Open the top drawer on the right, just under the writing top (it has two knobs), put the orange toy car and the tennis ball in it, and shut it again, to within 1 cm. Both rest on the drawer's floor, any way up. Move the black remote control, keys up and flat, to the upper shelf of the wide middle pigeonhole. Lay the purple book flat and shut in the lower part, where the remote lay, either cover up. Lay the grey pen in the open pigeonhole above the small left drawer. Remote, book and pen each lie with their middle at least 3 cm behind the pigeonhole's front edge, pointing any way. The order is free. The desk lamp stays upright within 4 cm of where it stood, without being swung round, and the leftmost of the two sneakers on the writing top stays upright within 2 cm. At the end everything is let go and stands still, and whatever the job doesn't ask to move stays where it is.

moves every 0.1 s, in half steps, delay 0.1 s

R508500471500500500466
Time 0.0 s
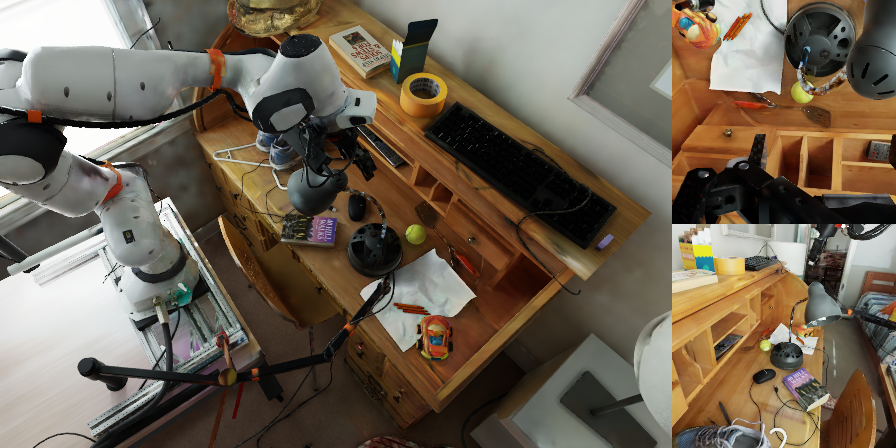C560 R515709407532595499445520581089e382628370

R517500442500500503466
R524500415500500503469
R521500424500498503480
R524498422500498503490
R527496422
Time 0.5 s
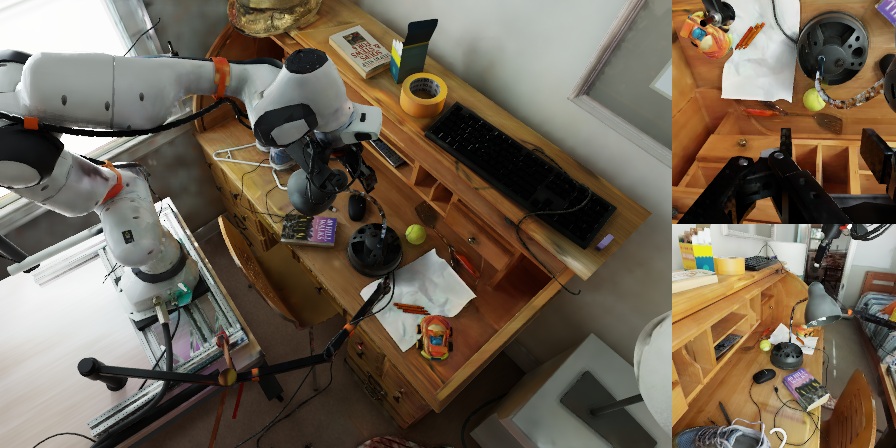C560 R517710395531595498446519582055e382629369

R531496414501496504500
R527496432
R528502431504496505500
R532506429504496505500
R536510418504496505500
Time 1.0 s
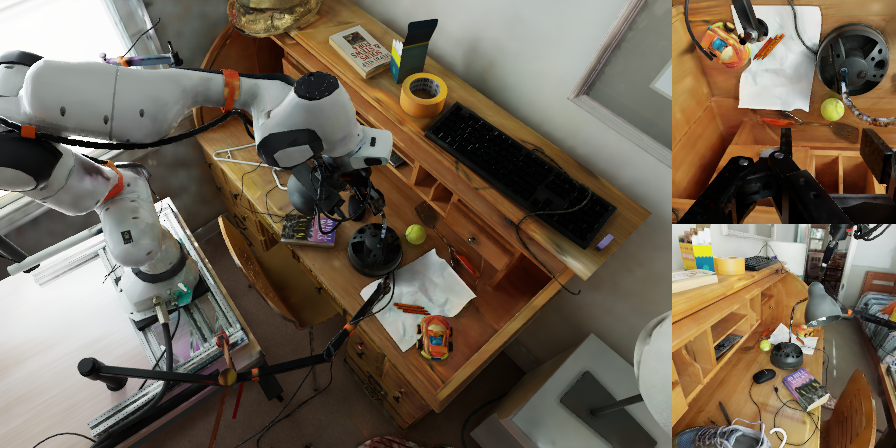C560 R521711381529596499445518582055e385628368

R530508433
R534514432502498503500
R536518431504496505500
R541524422504496505500
R536518435
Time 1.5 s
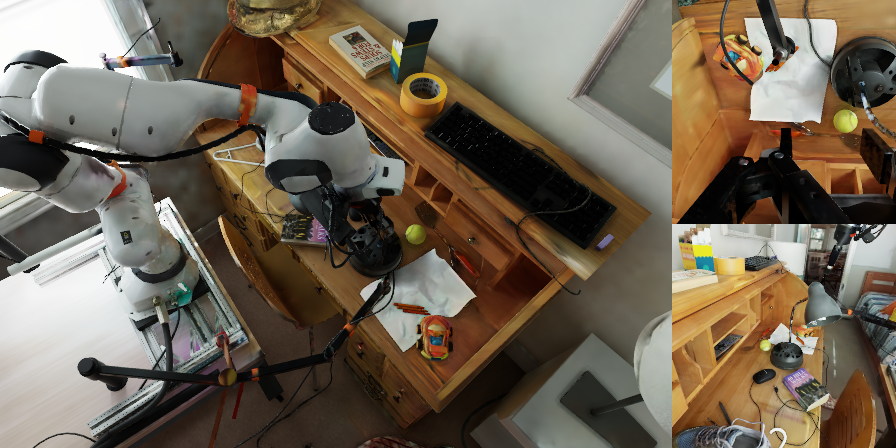C560 R525715368526597501445514582055e390628368

R540522433504496502500
R541526432504496502500
R546530421504496502500
R541524434
R544528432503496500500
